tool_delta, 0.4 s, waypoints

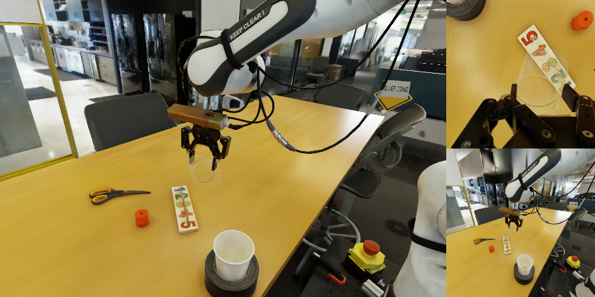R -42 346 594, -7 99 -8, -93 -4 37, 69. Camera 516, 2 44 90, 100 -5 0

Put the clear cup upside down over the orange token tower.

R577597494503564504499
